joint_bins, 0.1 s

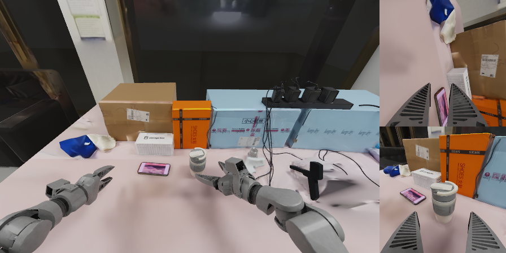R joints -77 -18 -5 -138 5 -45 19, 489 -69 118, 74 47 -47, 53 -85 -1, 119. L joints 91 25 -24 -123 -115 16 26, 485 369 100, 86 -10 -49, 46 -23 86, 46. Base. Camera 49 26 664, 82 -2 -58, -1 -100 1

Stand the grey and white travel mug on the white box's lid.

135 130 122 138 126 130 126 252 128 128 128 128 128 128 128 100 128 128 128
